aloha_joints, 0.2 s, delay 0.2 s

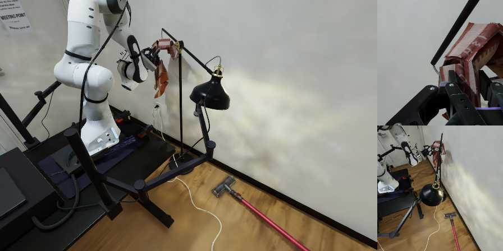R joints 17 26 7 -146 -164 73 46, 593 179 256, 91 7 40, 36 -57 -74, 32. Camera -330 -782 710, 61 45 -65, 60 -80 0
[0.295, 0.460, 0.129, -2.553, -2.860, 1.270, 0.796, 0.37]

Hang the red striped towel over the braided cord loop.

[0.372, 0.537, 0.065, -2.512, -2.858, 1.182, 0.778, 0.00]
